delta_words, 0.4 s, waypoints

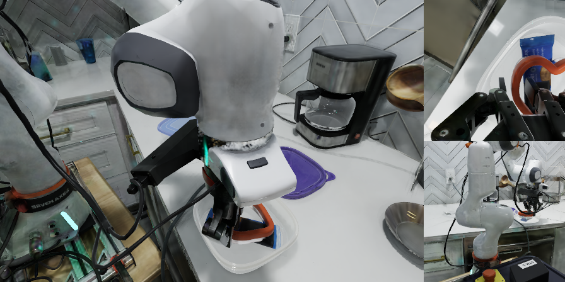R 23 349 231, 0 100 0, 45 0 89, 32. Camera 398, -1 57 82, 100 2 0

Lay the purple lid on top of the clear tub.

R right 6 up 41 away 12 ccw 6
